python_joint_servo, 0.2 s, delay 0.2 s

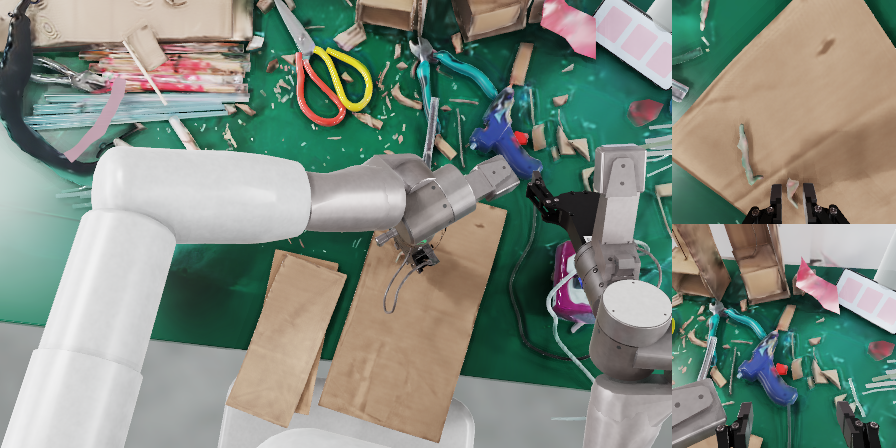R joints -8 13 1 -126 6 61 8, 462 -224 176, 79 14 -59, 17 -99 -1, 70. L joints -82 -2 118 -70 -132 55 34, 381 -43 19, 0 -1 -100, -77 -64 0, 17. Camera 110 18 1125, 26 4 -97, 15 -99 0
right.servo_j([-0.144, 0.225, 0.023, -2.191, 0.107, 1.068, 0.141])
right.gripper.move(0.070)
left.servo_j([-1.427, -0.034, 2.059, -1.214, -2.299, 0.955, 0.602])
left.gripper.move(0.017)

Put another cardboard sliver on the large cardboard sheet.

left.servo_j([-1.450, -0.021, 2.052, -1.239, -2.323, 0.965, 0.617])
